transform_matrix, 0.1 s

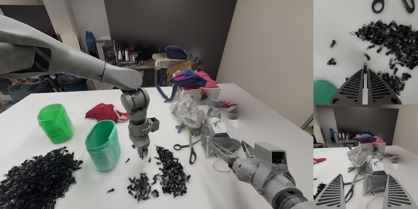R 229 -255 213, 93 1 -36, 1 -100 -1, 119. L 276 99 63, 1 0 -100, -79 -62 -1, 10. Base. Camera -105 27 628, 83 0 -55, 0 -100 -1
right matrix: 0.361 0.007 0.933 0.229 -0.009 -1.000 0.011 -0.255 0.933 -0.013 -0.360 0.213; gripper: 0.119
left matrix: 0.615 -0.788 0.008 0.276 -0.788 -0.615 0.001 0.099 0.004 -0.007 -1.000 0.063; gripper: 0.010
base: 0.000 0.000 0.000

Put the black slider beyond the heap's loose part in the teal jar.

right matrix: 0.360 0.007 0.933 0.229 -0.009 -1.000 0.011 -0.255 0.933 -0.012 -0.360 0.213
left matrix: 0.615 -0.789 0.005 0.274 -0.789 -0.615 0.002 0.100 0.001 -0.005 -1.000 0.063; gripper: 0.006
